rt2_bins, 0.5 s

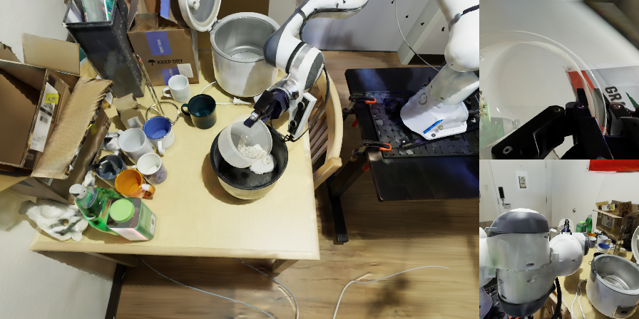R 643 182 316, 56 75 36, -20 -30 93, 10. Camera 677 568 887, -1 -45 -89, -100 4 0

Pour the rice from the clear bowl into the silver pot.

0 128 128 128 127 128 128 227
